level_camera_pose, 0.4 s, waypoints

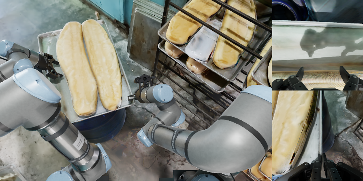R -6 966 402, -41 86 30, 89 31 32, 8. L -424 948 560, 44 88 17, -36 0 93, 88. Camera 1005, 1 91 42, 100 -1 0
R499741350459586530589531532008 L394737390544588517464500593088

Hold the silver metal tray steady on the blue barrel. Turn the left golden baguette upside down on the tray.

R499741350459586530589531532000 L397728392541582539474470592088
